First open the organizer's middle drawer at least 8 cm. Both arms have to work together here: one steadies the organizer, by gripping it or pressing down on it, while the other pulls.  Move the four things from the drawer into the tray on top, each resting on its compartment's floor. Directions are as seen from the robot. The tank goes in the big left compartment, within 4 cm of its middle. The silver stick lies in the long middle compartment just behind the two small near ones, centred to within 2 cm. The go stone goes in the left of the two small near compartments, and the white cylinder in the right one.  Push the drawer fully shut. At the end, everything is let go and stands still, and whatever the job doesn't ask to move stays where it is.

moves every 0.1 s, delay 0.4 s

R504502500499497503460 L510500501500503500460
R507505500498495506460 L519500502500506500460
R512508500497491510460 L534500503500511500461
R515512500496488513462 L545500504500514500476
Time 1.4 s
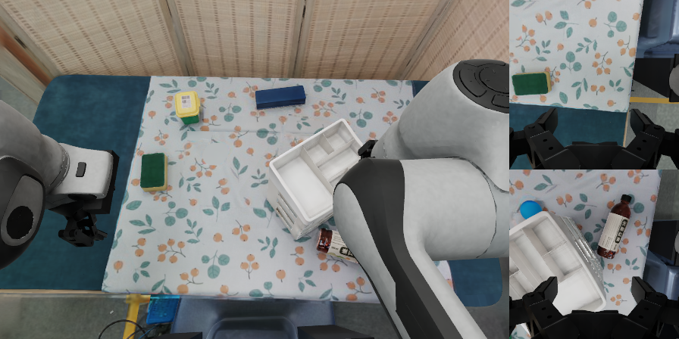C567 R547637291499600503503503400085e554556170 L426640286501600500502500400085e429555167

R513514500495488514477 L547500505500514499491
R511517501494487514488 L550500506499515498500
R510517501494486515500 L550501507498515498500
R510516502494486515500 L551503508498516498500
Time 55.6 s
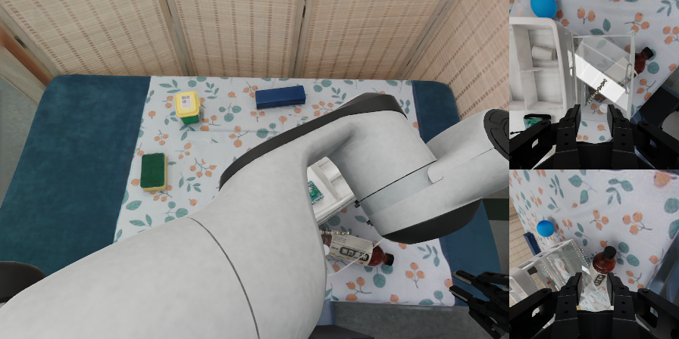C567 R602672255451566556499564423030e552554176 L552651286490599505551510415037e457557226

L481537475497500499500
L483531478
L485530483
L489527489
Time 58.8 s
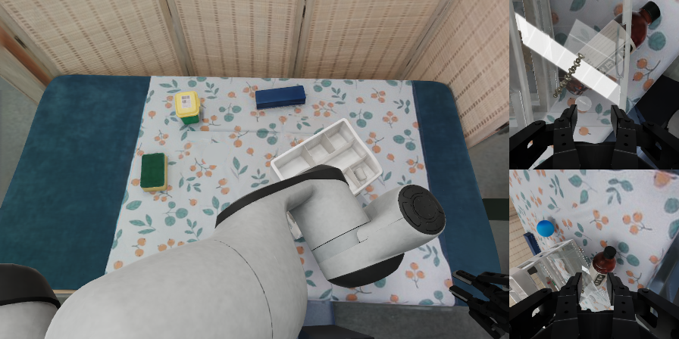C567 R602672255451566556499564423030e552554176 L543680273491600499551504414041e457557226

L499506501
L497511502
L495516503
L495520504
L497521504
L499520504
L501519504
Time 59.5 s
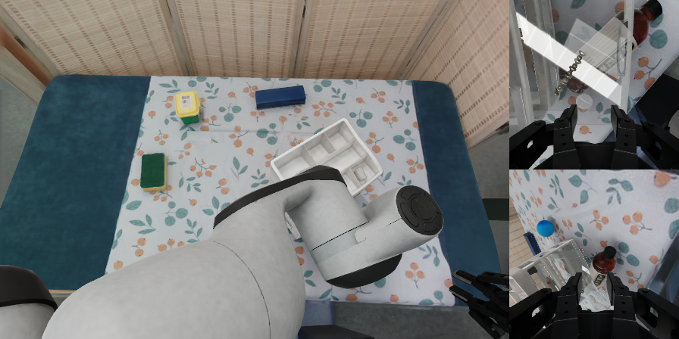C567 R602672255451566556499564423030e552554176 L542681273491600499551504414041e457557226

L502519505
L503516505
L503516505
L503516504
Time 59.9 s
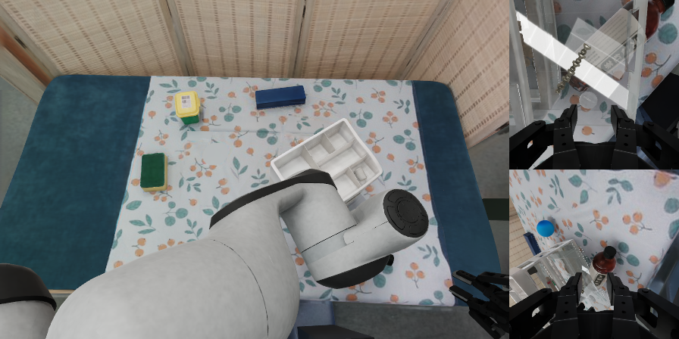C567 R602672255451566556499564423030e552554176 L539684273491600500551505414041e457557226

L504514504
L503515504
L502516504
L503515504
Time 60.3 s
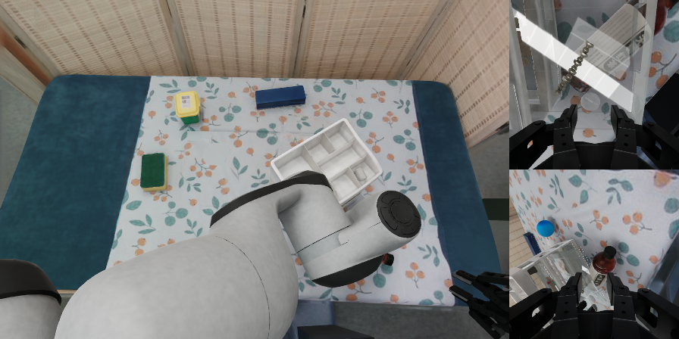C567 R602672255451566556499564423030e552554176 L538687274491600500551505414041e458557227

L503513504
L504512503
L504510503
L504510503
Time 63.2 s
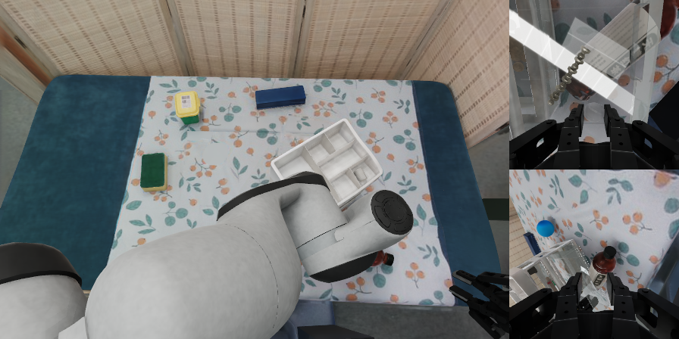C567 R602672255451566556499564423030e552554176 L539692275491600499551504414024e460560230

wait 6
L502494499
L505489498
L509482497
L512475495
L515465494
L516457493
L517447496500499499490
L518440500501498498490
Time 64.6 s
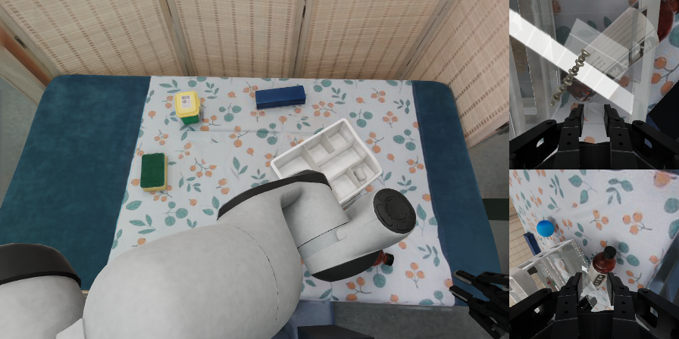C567 R602672255451566556499564423030e552554176 L540690275491600500551504414024e460559230

L518432504501498498490
L518428507501498498490
L516430516500498498490
L515434525500498497490
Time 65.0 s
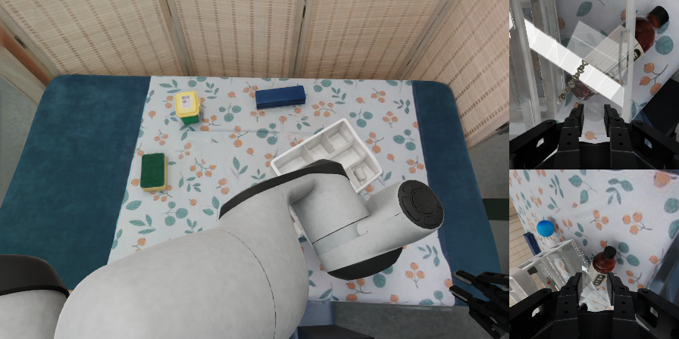C567 R602672255451566556499564423030e552554176 L544679277491600502550506414024e458558227

L509452532499499497490
L503468539
L499482539498500498490
L501493526497500499490
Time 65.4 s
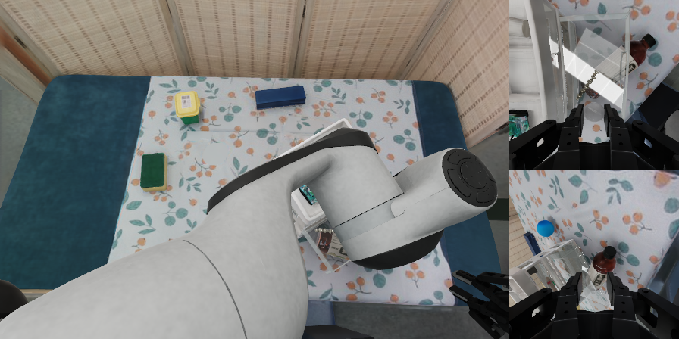C567 R602672255451566556499564423030e552554176 L549658282492599506552510415024e455555224

L503500522497501499490
L505504519497501499490
L505505520497502499490
L505504518497502500490
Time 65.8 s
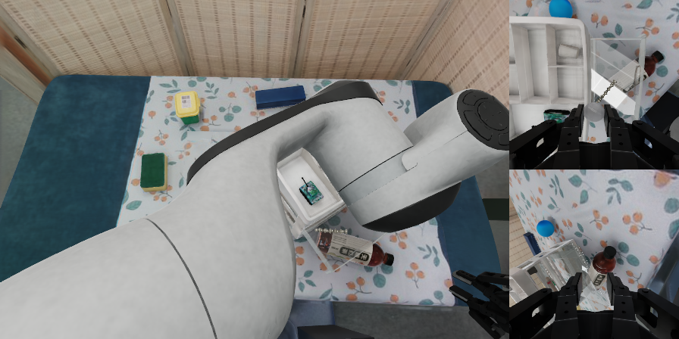C567 R602672255451566556499564423030e552554176 L547646295494599509554511417024e454555225

L505507514498502500490
L506509510
L506510507
L506509507
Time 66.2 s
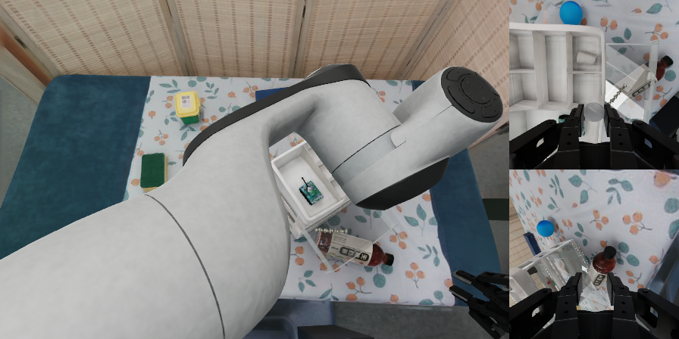C567 R602672255451566556499564423030e552554176 L546647301494599509555510417024e454556228

L506509506
L507510505
L507511505
L507509504
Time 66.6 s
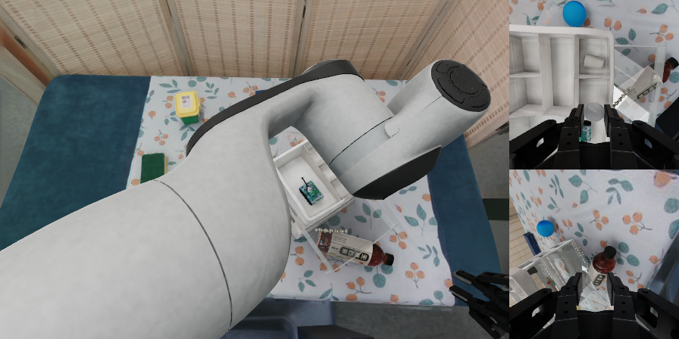C567 R602672255451566556499564423030e552554176 L546649304494600508555510417024e455557230

L506507504
L506505503
L505503503
L505502502
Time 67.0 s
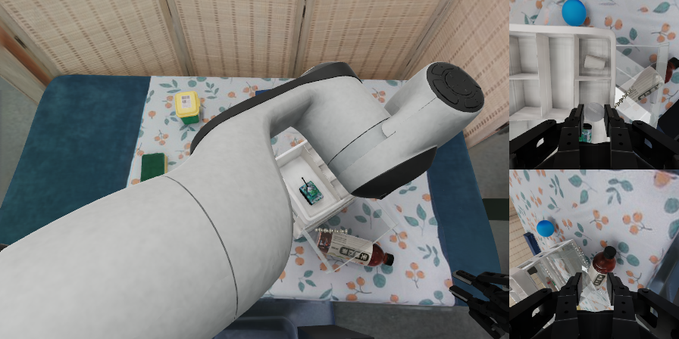C567 R602672255451566556499564423030e552554176 L546651305494600507555509417024e456558231

L504501502
L503500501
L502500501
hold
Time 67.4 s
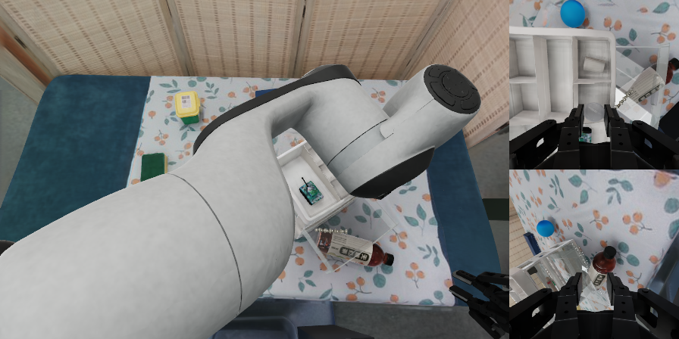C567 R602672255451566556499564423030e552554176 L546652305494600507554509416024e456559231

hold
hold
hold
hold
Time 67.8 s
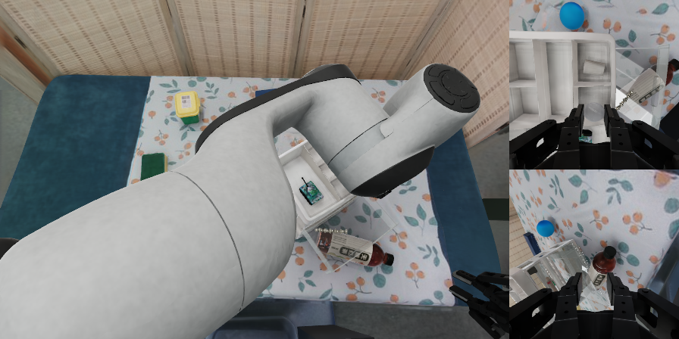C567 R602672255451566556499564423030e552554176 L547652306495600507553509416024e457559232

hold
hold
L500504500
L500508500
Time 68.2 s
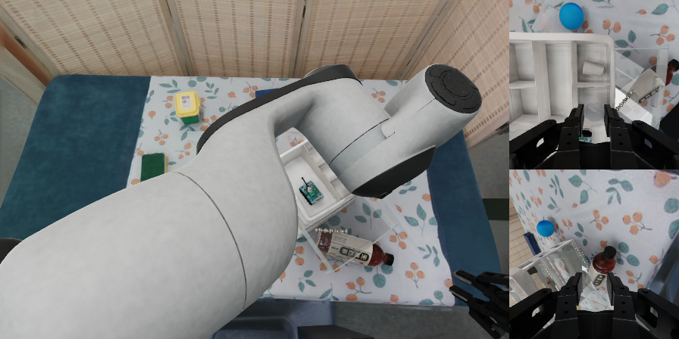C567 R602672255451566556499564423030e552554176 L547652305495600507553509416024e457559232

L500511500
L500514500
L500511499
L499507499
L499504498
L498501498
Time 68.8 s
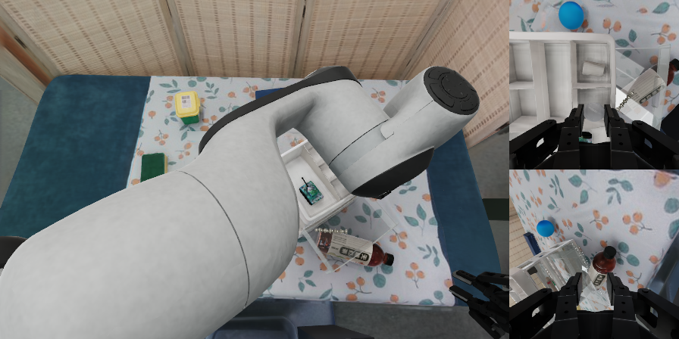C567 R602672255451566556499564423030e552554176 L547654306494600507553509416024e458559232

L498501498500499499514
L498501498500499499507
L498501498500499499507
L498501497
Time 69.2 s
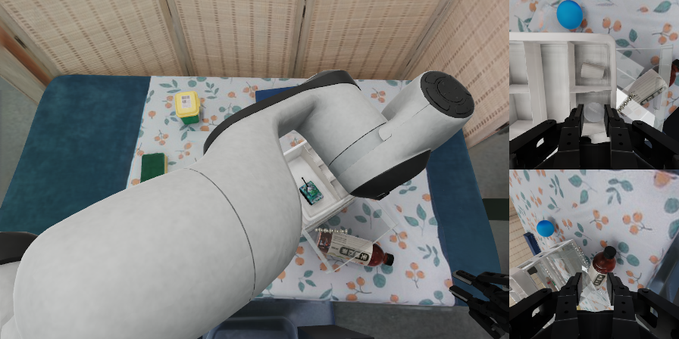C567 R602672255451566556499564423030e552554176 L548656306494600507553509415024e458560233

L497500497
L497500497
L497500497
L497500497
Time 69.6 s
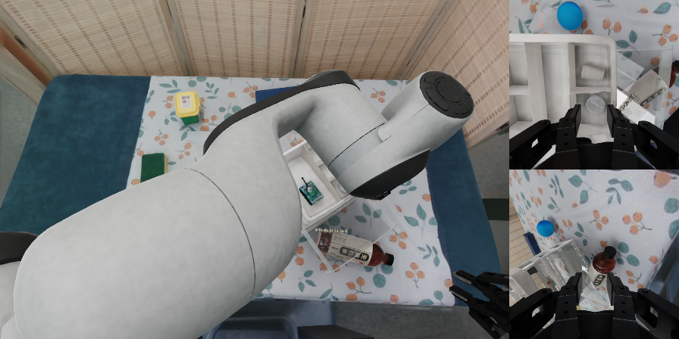C567 R602672255451566556499564423030e552554176 L548656306495600507553509415032e458560233

L497500497
L497500497
L497500497
L498500498
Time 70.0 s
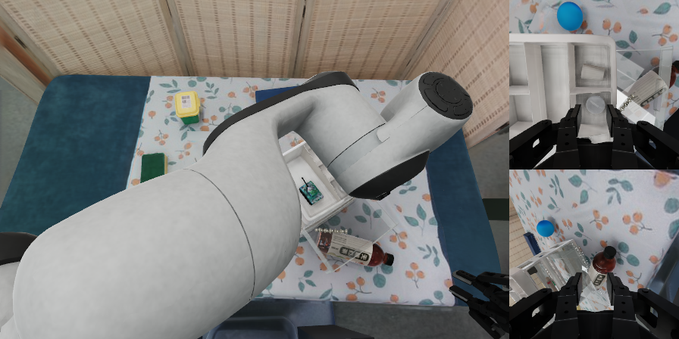C567 R602672255451566556499564423030e552554176 L548656306495600507553509415031e458560233

L499491498
L500482497
L502474493499503502500
L506468489498506502500
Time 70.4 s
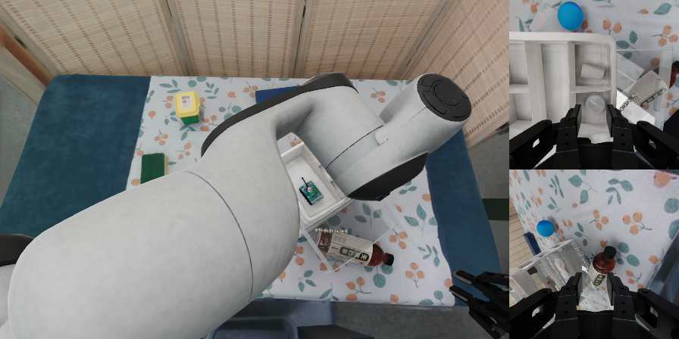C567 R602672255451566556499564423030e552554176 L548656306495600508553509416031e458560233

L512473482496512504500
L518481477495518506500
L522491474494523508500
L525498474493525509500
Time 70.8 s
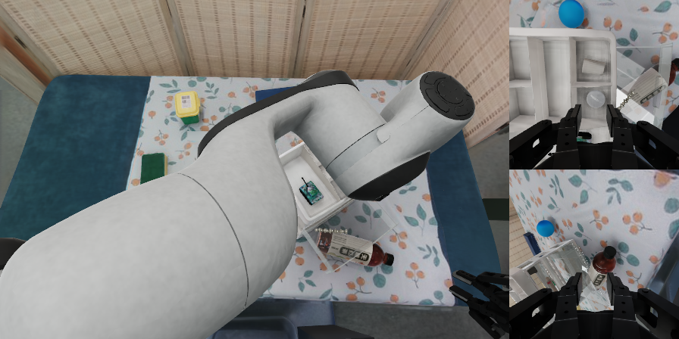C567 R602672255451566556499564423030e552554176 L546654305494600507553510416031e457559232

L526505476493526510500
L527510480494527510500
L527518483494527510500
L527524484494527510500
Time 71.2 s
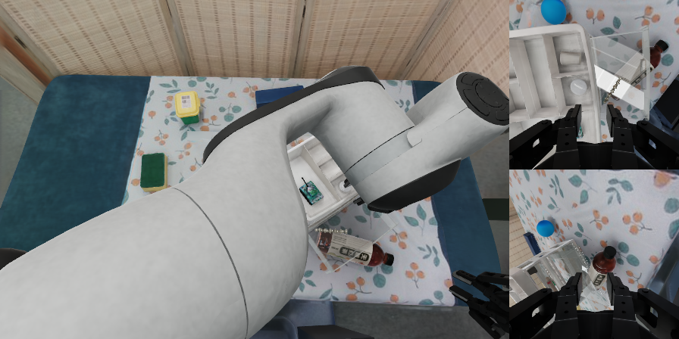C567 R602672255451566556499564423030e552554176 L548649296489599504539509408031e458558230

L524533490495523509500
L520540496496519507500
L517544501497515506500
L515531506498511504500
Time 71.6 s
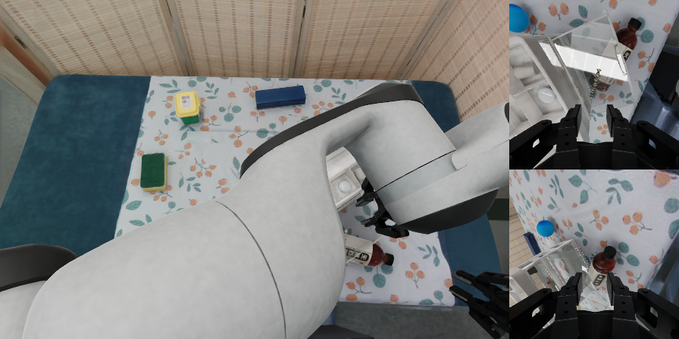C567 R602672255451566556499564423030e552554176 L553652286480598502514504401031e462561230

L515528510499507501500
L514523512500505500500
L513522513501505499500
L511521513501504500500
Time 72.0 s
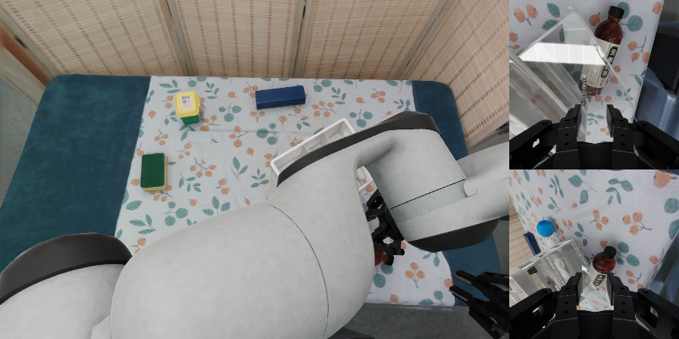C567 R602672255451566556499564423030e552554176 L555664281473596501498500400031e468565233

L510519513501504500500
L509515512501503500500
L509513512501503499500
L508512511501503499500
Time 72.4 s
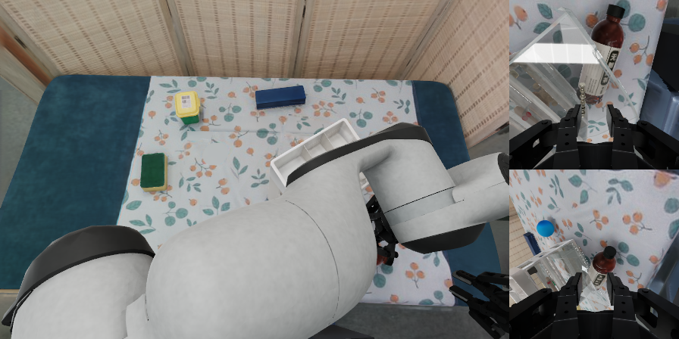C567 R602672255451566556499564423030e552554176 L556671282472596500495499400031e470568236

L508512511501503499500
L507512511501503500500
L507513511502503500500
L507511511502503500500
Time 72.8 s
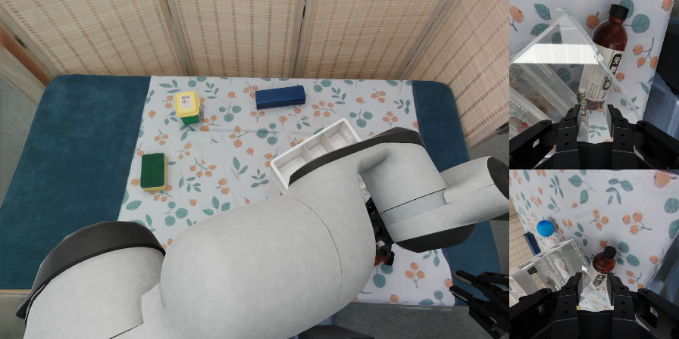C567 R602672255451566556499564423030e552554176 L556676282472596500495499400031e472570237

L508508510502503500500
L508505509501503500500
L508503509501503500500
L508503509502503499500
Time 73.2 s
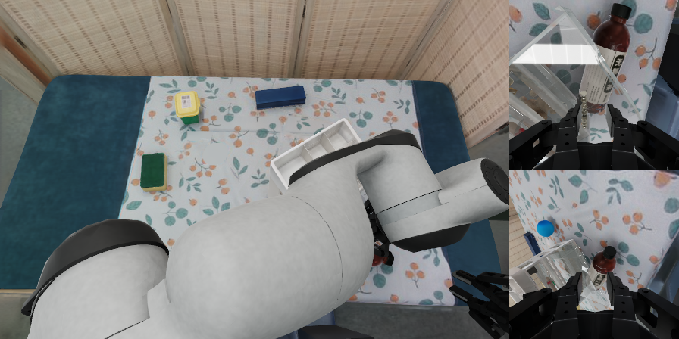C567 R602672255451566556499564423030e552554176 L556678283472596500495498400031e472570238

L509503509502503499500
L508503508
L507502506
L506501504
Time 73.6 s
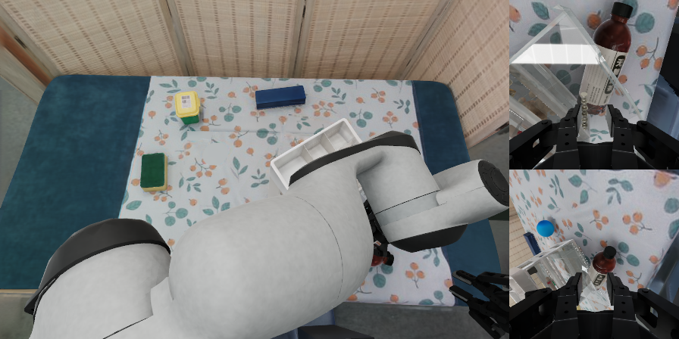C567 R602672255451566556499564423030e552554176 L556679283472596500495499400031e472571238

L505500502
L503499501
hold
hold
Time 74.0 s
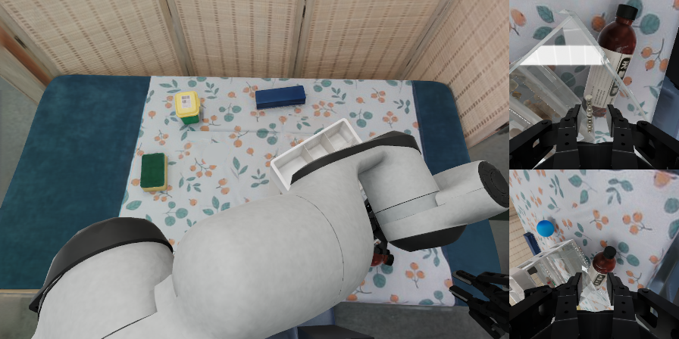C567 R602672255451566556499564423030e552554176 L557680285473596502493500400031e473572238

L499499499
L498499499
L498499499
L498499499
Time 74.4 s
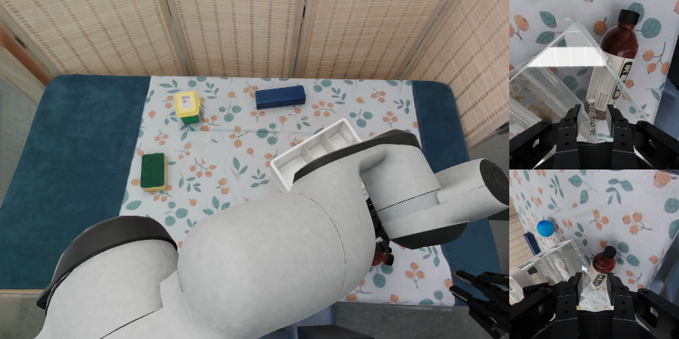C567 R602672255451566556499564423030e552554176 L558680285473596502492500400031e473573239

L498499499
hold
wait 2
L497503500
L494507501500499501500
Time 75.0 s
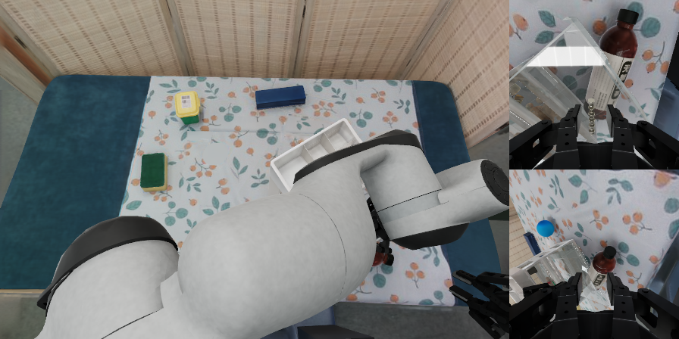C567 R602672255451566556499564423030e552554176 L558680285473596502492500400031e474573239

L491512501
L488516502
L488518502
L488518502
L490517502
L491515501
L491514501
L491513502
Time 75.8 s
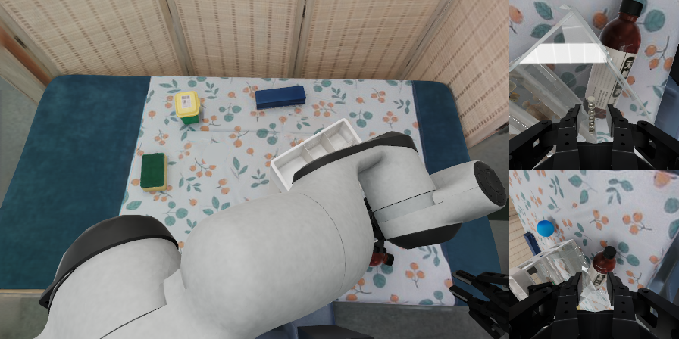C567 R602672255451566556499564423030e552554176 L555683286471596502492500400031e474573239

L493511502
L493510502
L493511502
L493510501
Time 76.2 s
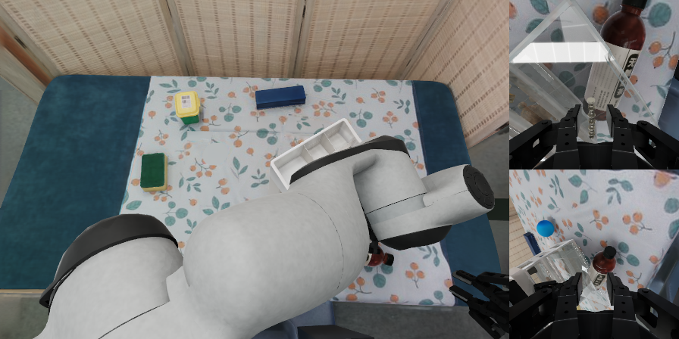C567 R602672255451566556499564423030e552554176 L553686286470595502492500400031e474573240

L493511501
L492511502
L494509502
L495508501
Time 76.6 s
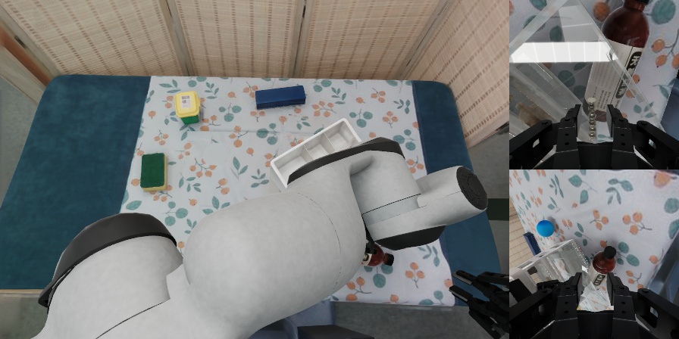C567 R602672255451566556499564423030e552554176 L552688286470595502492500400031e473573240

L496506501
L496506501
L497505501
L496505501
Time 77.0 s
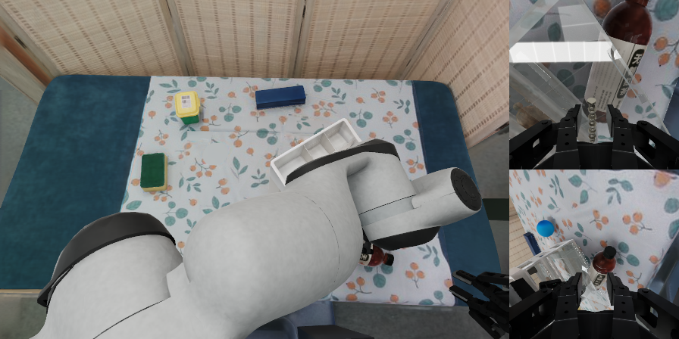C567 R602672255451566556499564423030e552554176 L551689286470595502492500400031e473573240

L496504501
L497502500
L498500499
L499498498
L499498498
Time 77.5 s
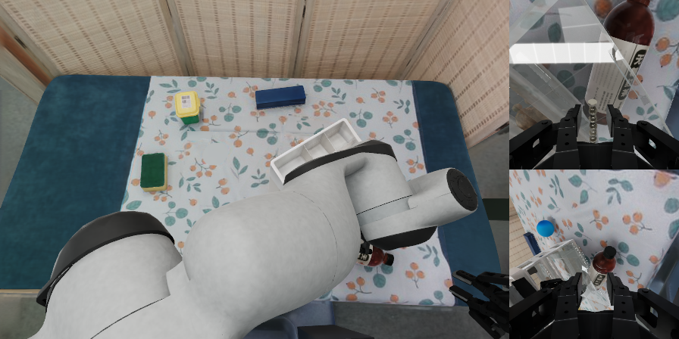C567 R602672255451566556499564423030e552554176 L551691286471596502492500400031e473573240

L499498498
L499498498
L499498498
L499498498
L499498498
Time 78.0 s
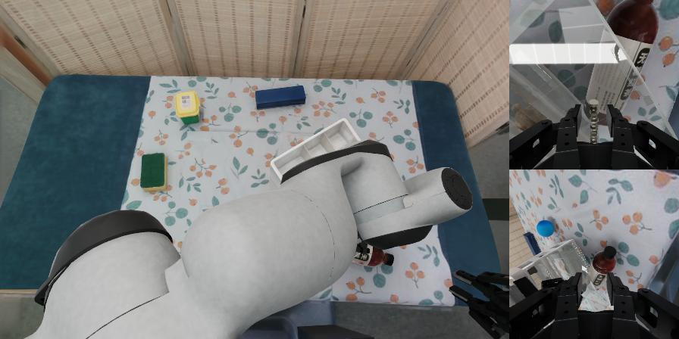C567 R602672255451566556499564423030e552554176 L550691287472596502493500400031e473573241

L499498499
hold
L500498501
hold
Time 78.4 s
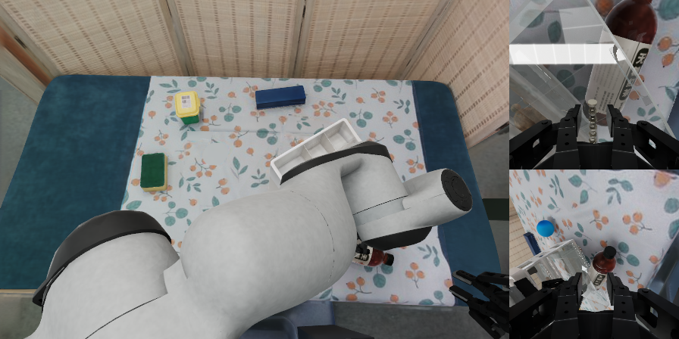C567 R602672255451566556499564423030e552554176 L550691286472596502493500400031e473573241

hold
hold
hold
hold
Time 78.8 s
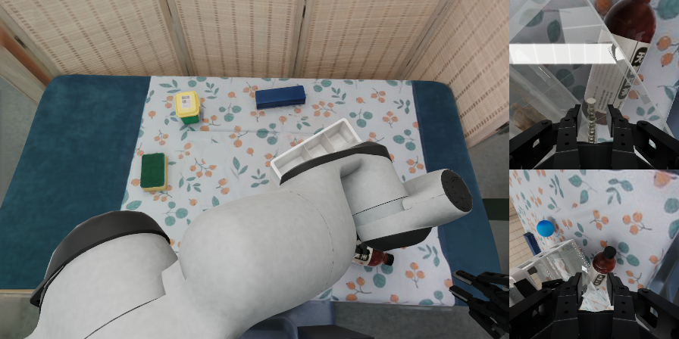C567 R602672255451566556499564423030e552554176 L550691286472596502493500400031e472573240

L500500500500499501469
L500500500500499501469
L500500500500499501471
L501500500499500501486
L501500500499500500489
L502500500500500500489
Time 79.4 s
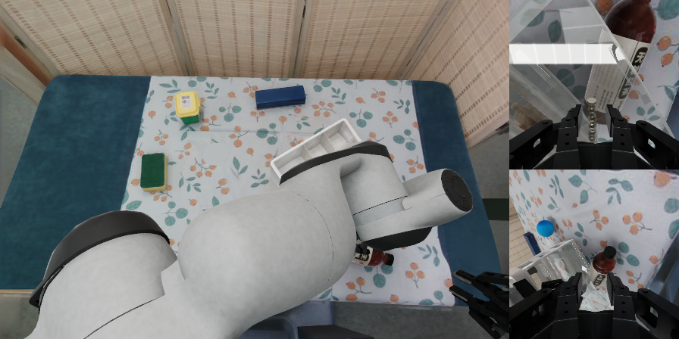C567 R602672255451566556499564423030e552554176 L550691286472596502493500400022e472572240

L502500500500500500489
hold
hold
hold
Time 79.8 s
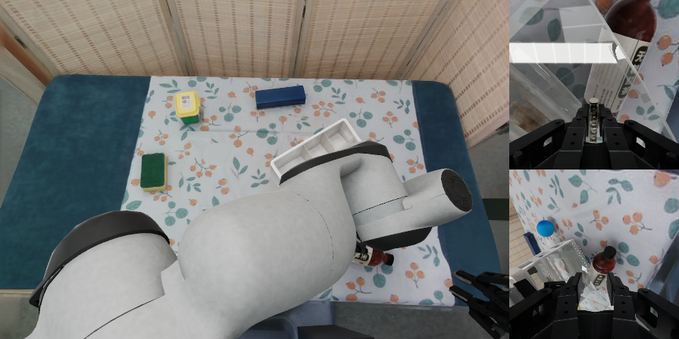C567 R602672255451566556499564423030e552554176 L550691286472596502494500400011e472573240

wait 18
L503495500
L507489499
L512481498
L516476497
L519468496499498499490
L521462496499496498490
L519450499499490495490
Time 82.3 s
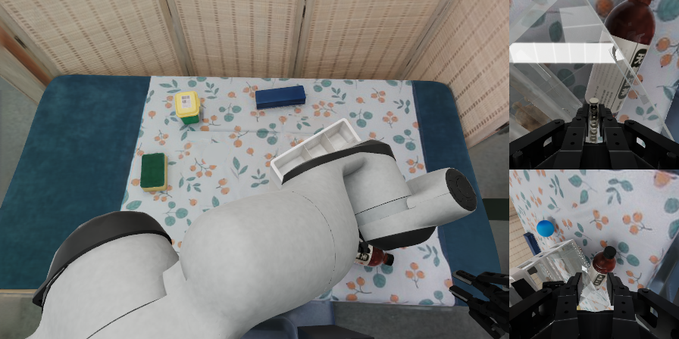C567 R602672255451566556499564423030e552554176 L551689286471596502494500400011e473573240

L517440502499485492490
L513428505500480490490
L509420508500477488490
L503420516500475487490
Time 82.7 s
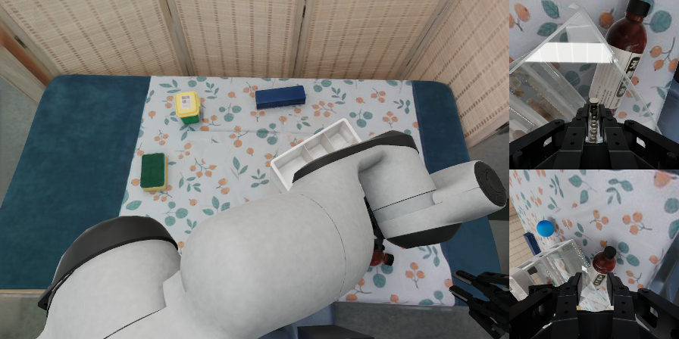C567 R602672255451566556499564423030e552554176 L556680287471596504495502400011e474572239

L497423524500474487490
L490443532500478489490
L485462537499482491490
L484476538499485492490
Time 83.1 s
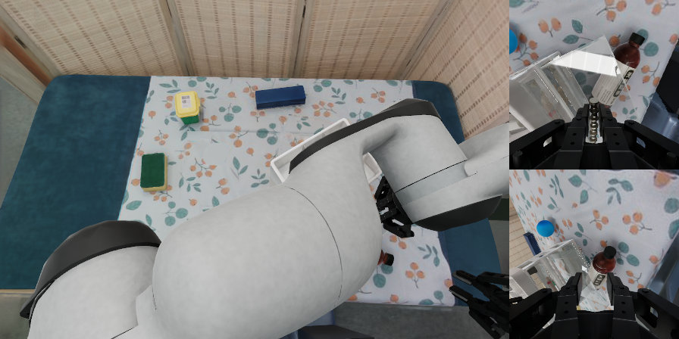C567 R602672255451566556499564423030e552554176 L563661290480598501516504401011e471570237

L487487527498489494490
L488493527498490494490
L489496529498491494490
L488498535499492493490
